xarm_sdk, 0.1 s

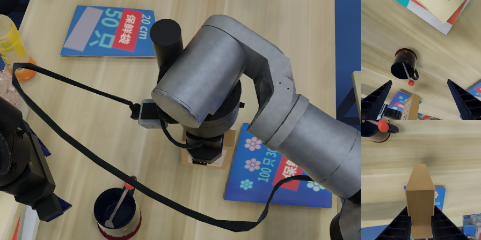R 438 -20 195, 11 0 -99, 99 -1 11, 30. L 334 232 186, 10 -14 -99, 82 57 0, 103. Camera 136 -10 884, 44 6 -90, 14 -99 0
right.set_servo_cartesian([438.2, -19.7, 195.0, 173.8, -0.3, 89.5])
right.set_gripper_position(245)
left.set_servo_cartesian([334.3, 232.0, 186.5, -180.0, 9.9, 124.9])
left.set_gripper_position(845)

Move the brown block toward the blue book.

right.set_servo_cartesian([428.3, -0.5, 185.3, 177.2, 0.0, 89.6])
right.set_gripper_position(0)
left.set_servo_cartesian([334.2, 231.9, 186.3, -179.9, 9.9, 125.0])
left.set_gripper_position(850)
